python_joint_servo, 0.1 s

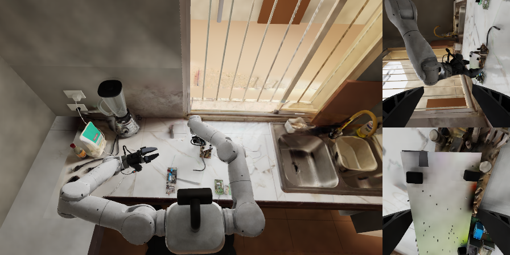R joints 5 -91 -46 -45 -2 -50 62, 563 -107 31, 10 -32 -94, -7 94 -32, 87. L joints 149 18 -107 -94 41 -37 62, 398 203 193, 32 -95 -1, 2 2 -100, 82. Camera -120 23 1229, 55 -2 -83, -3 -100 1
right.servo_j([0.091, -1.589, -0.796, -0.779, -0.040, -0.873, 1.077])
right.gripper.move(0.087)
left.servo_j([2.595, 0.308, -1.867, -1.642, 0.722, -0.647, 1.080])
left.gripper.move(0.082)

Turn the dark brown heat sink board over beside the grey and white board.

right.servo_j([0.083, -1.589, -0.799, -0.776, -0.051, -0.872, 1.069])
